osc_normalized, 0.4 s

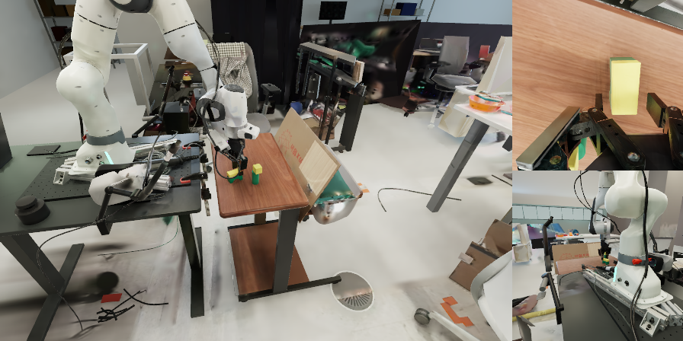R 494 -86 48, 0 0 -100, -35 93 0, 54. Camera 433 -955 668, 13 80 -58, 99 -15 1

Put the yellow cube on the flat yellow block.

[-0.004, -0.001, 0.130, 0.000, 0.000, 0.000, -0.30]
